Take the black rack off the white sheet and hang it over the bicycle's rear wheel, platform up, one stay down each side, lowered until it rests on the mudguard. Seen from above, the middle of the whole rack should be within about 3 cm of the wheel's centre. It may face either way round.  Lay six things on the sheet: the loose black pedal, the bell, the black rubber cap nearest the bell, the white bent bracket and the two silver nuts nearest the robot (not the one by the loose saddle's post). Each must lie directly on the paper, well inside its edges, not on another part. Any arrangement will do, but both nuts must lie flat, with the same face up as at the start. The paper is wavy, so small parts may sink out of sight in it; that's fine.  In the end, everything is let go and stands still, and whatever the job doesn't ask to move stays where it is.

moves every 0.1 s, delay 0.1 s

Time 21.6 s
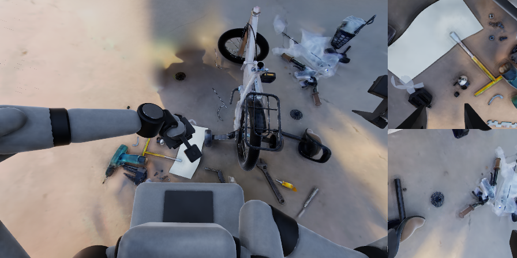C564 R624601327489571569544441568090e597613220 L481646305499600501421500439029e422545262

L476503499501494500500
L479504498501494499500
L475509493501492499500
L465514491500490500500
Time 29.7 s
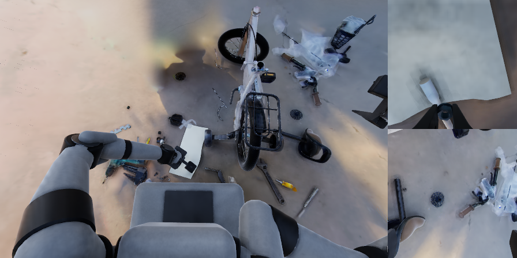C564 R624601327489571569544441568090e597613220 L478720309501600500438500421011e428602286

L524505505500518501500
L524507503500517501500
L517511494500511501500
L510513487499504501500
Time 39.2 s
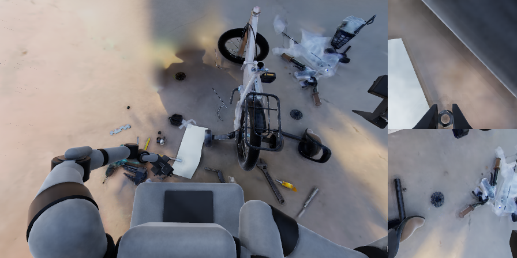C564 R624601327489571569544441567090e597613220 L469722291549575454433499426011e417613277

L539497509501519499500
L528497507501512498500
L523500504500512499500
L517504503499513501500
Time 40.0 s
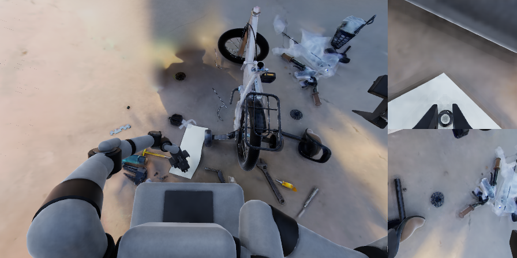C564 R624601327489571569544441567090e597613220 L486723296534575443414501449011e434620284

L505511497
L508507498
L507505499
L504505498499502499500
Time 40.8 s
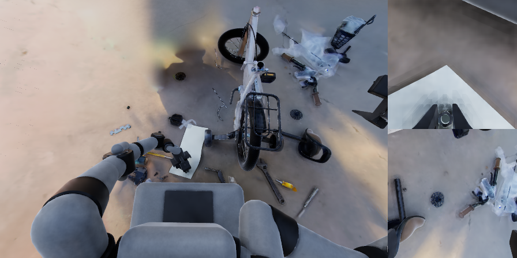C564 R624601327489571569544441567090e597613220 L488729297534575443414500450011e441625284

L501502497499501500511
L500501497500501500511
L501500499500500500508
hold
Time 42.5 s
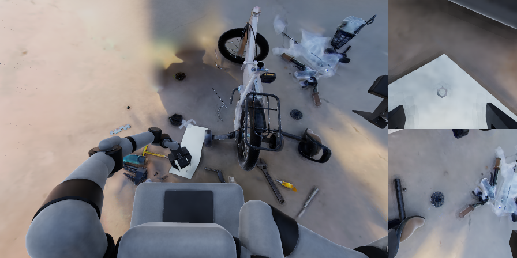C564 R624601327489571569544441567090e597613220 L483720302528581449411503455064e433616285

L473495530517507506500
L480496523511504505500
L480496521511505504500
L478498524513507504500
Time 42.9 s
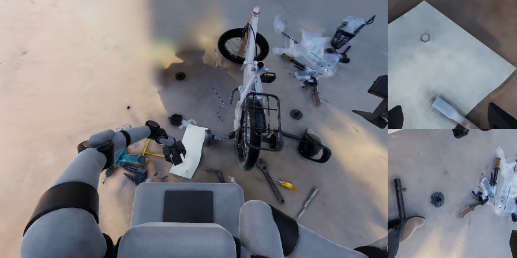C564 R624601327489571569544441567090e597613220 L475719311520590462408504462064e430610286

L483497520511505503500
L480496523511504504500
L476497524513506505500
L481497520511505503500
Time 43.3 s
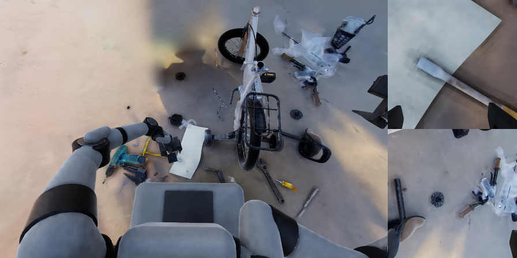C564 R624601327489571569544441567090e597613220 L467719320512597477405505471064e428606286

L480496522511505503500
L477497525514507505500
L482497520511505504500
L483496520511505504500
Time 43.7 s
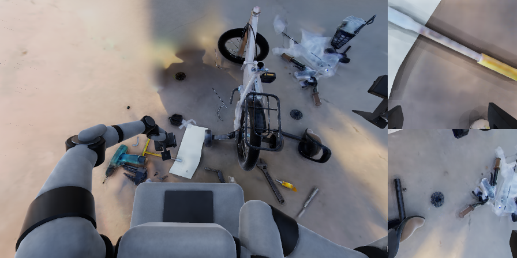C564 R624601327489571569544441567090e597613220 L459718329506600492403504478064e427603286

L481497522514507505500
L486497516510505503500e491497496
L486497515510505503500e490497496
L486498516512505504500
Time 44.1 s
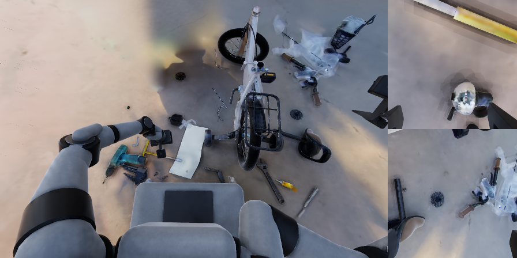C564 R624601327489571569544441567090e597613220 L454716336501600508401502485064e424601285

L489500510510505503500
L490502508505503502500
L491503510503501501500
L492505510
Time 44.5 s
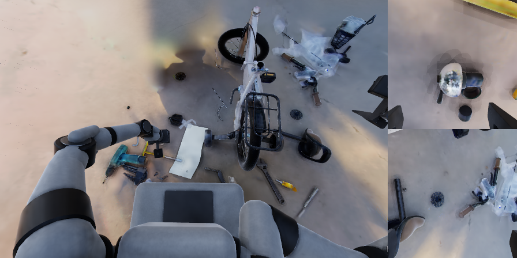C564 R624601327489571569544441567090e597613220 L449717340498598517401500489064e423601284

L496506506
L501505504500502499500
L501504503
L500503503
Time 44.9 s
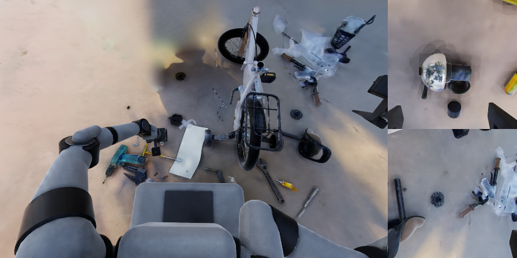C564 R624601327489571569544441567090e597613220 L447719342498598518401500490064e424602285

L499503504501501500500
L500503504
L500503503
L501502502
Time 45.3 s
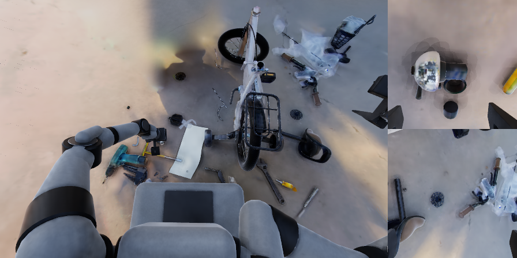C564 R624601327489571569544441567090e597613220 L446720343498598519401500490064e425604285

L502501501
L503501500
L502500500
L502500500
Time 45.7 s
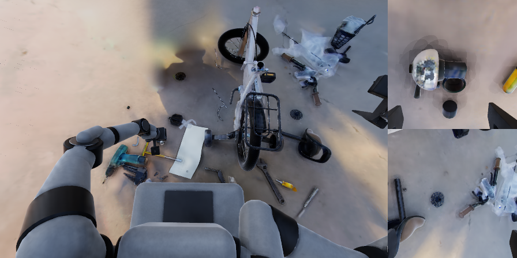C564 R624601327489571569544441567090e597613220 L446720344498598519400500490065e426604285

hold
hold
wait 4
L503504494500506500500
L506508487500511500500
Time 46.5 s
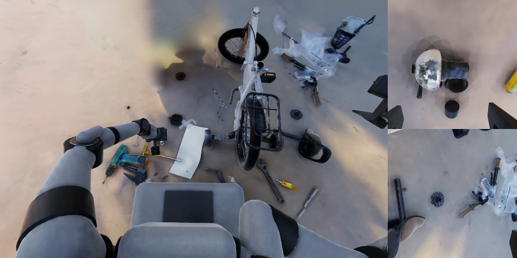C564 R624601327489571569544441567090e597613220 L446720344499598520400500493065e426604285

L505507488500508500500
L503510493500503500500
L500512499
L499514498
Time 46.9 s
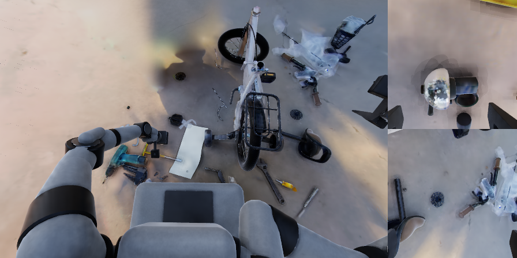C564 R624601327489571569544441567090e597613220 L447724340500598519400500501065e426606285

L502508497
L502505501
L500505503
L500506502
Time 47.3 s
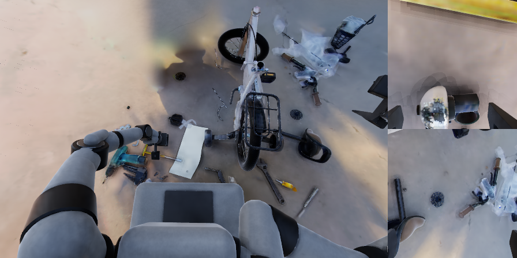C564 R624601327489571569544441567090e597613220 L448727340500598519400500501065e428608285

L501506499
L501505500
L500505501
L500505502
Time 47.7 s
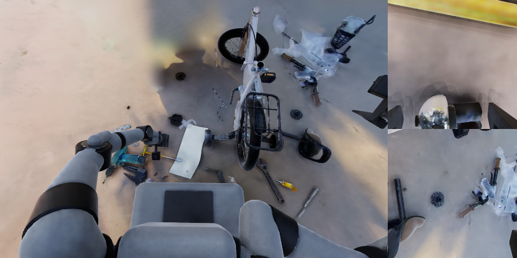C564 R624601327489571569544441567090e597613220 L448730340500598519400500501065e429610285

L500503501500501500460
L501501500500501500460
L500500501500500500460
L500500500500500500460
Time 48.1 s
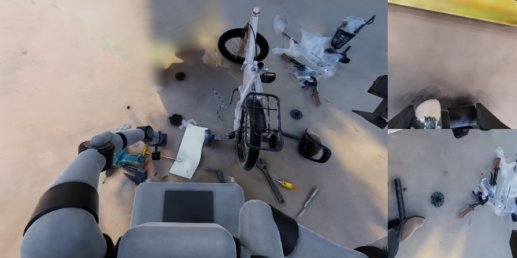C564 R624601327489571569544441567090e597613220 L448730340500598519400500501046e430611285

L500500501500500500460
L500500500500500500460
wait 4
L500492500
L500485500
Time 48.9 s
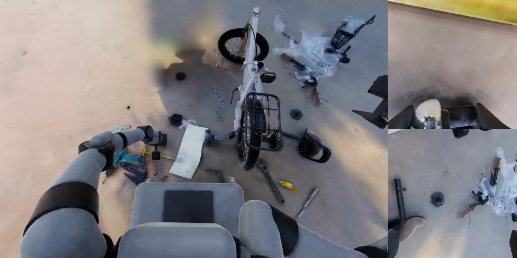C564 R624601327489571569544441567090e597613220 L449730340501598519400501502046e429610285

L509476500501501501490
L513471500501502502490
L525479498501507501490
L531488498501511500490
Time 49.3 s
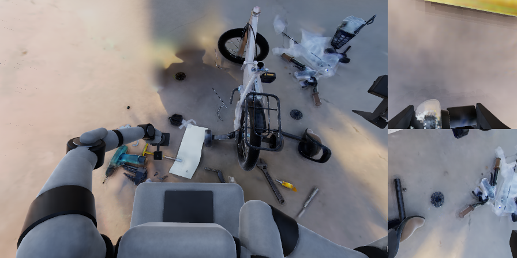C564 R624601327489571569544441567090e597613220 L455721338502598519400501506046e427605286

L533495496500512500490
L536498494500512500490
L538497495501511501490
L538498494501511501490
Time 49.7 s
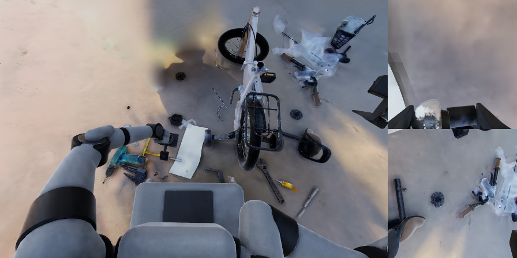C564 R624601327489571569544441567090e597613220 L468721336505598519402501520046e432604287

L539500494500514501490
L535501495500514501490
L530502495500512500490
L517502495500507500490
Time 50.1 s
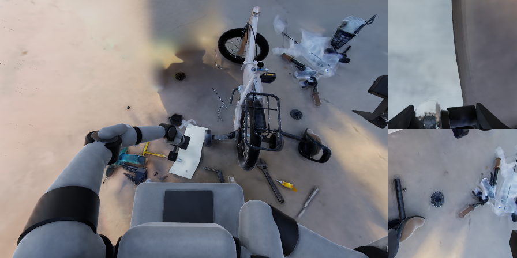C564 R624601327489571569544441567090e597613220 L483720335508598519407500537046e438605289

L508509496
L506513498
L505514497
L509510496
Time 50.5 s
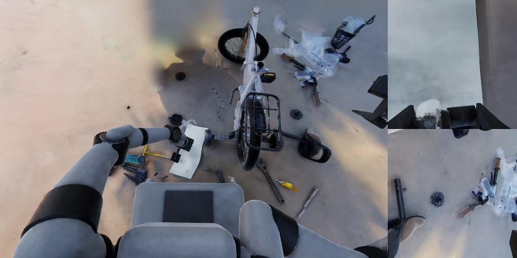C564 R624601327489571569544441567090e597613220 L485725333507598518408499539046e441608289

L509507499
L506505501
L505504500
L505504500
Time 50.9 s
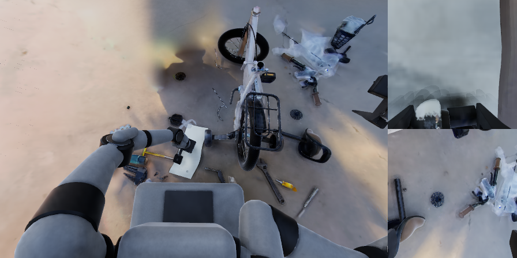C564 R624601327489571569544441567090e597613220 L487727332507598518408499540046e444611289

L504504500
L504504501
L504503500
L503502500500501499514
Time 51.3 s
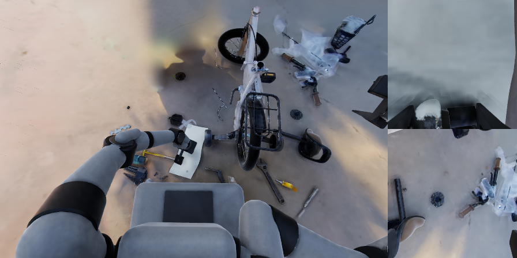C564 R624601327489571569544441567090e597613220 L488729332507598518408499540046e445612289

L502500501500501499511
L500500502500500500510
hold
hold
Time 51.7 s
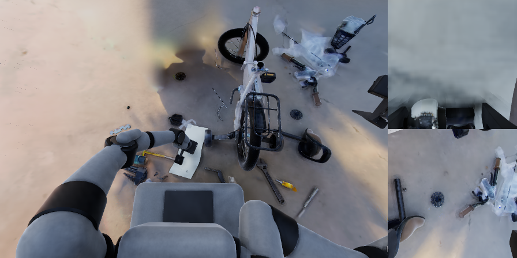C564 R624601327489571569544441567090e597613220 L489729333508598518408500540055e446612289

hold
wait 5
L500492500
L500484500
L488475506501498501480
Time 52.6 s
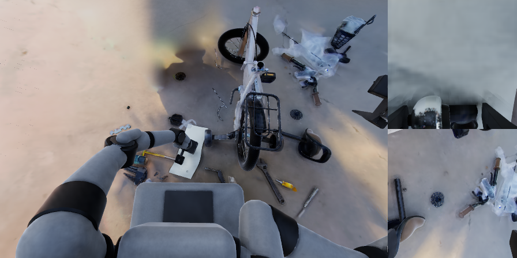C564 R624601327489571569544441567090e597613220 L491726332509598517409501541055e444610289

L473472515503495502480
L459480520505491504488
L457488521506488504500
L460492518505487504500
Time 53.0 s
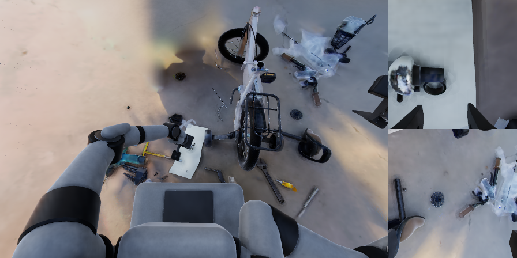C564 R624601327489571569544441567090e597613220 L480718338504597523405497531033e437604289

L464492516504489503500
L465491519505489503500
L463491520505489503500
L475493513504493502500
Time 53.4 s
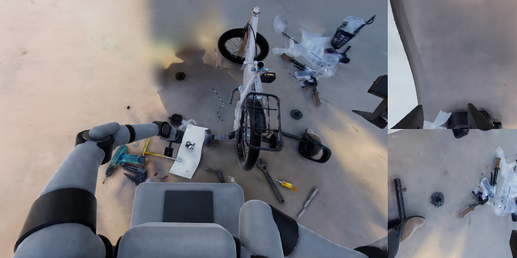C564 R624601327489571569544441567090e597613220 L467716344497596529402491517033e432602288

L475494514504492502500
L470494516505489502500
L464493519505488502500
L472495512503492502500
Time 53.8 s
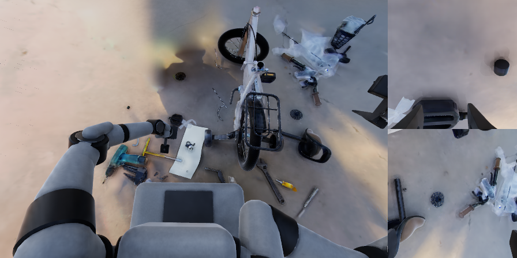C564 R624601327489571569544441567090e597613220 L458714350491594533401489505033e429601287

L472498513504491503500
L473499514505489503500
L474500514505489502500
L483509506502494501500
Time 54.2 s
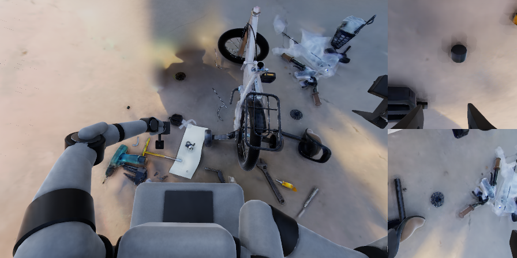C564 R624601327489571569544441567090e597613220 L448713356484591538401486493033e428602287

L488515502
L493517501
L501513501
L502510501
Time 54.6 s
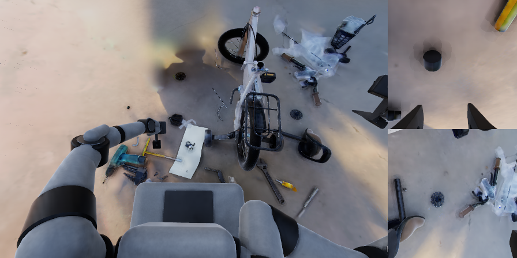C564 R624601327489571569544441567090e597613220 L443718357481591538402484489033e429605287

L500508501
L499507500
L500506500
L500506500
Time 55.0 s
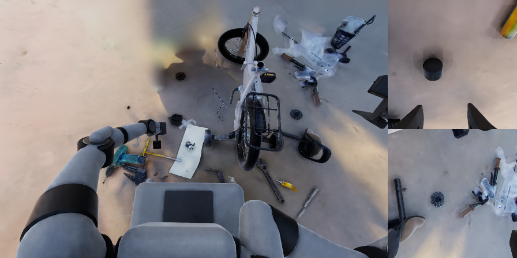C564 R624601327489571569544441567090e597613220 L442721357482591538402485489033e432608287

L500505501
L500505500
L501503500
L501502500
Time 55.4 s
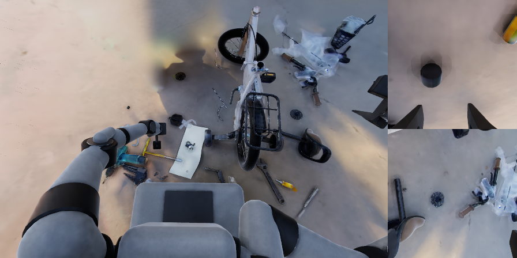C564 R624601327489571569544441567090e597613220 L442723358482591538402485489033e433609287

hold
hold
hold
hold
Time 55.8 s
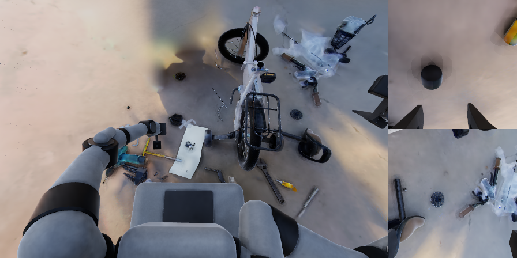C564 R624601327489571569544441567090e597613220 L442723358482591538402485490033e434610287

L504505498
L506509497
L508510495500501500500
L506509498
L501507501
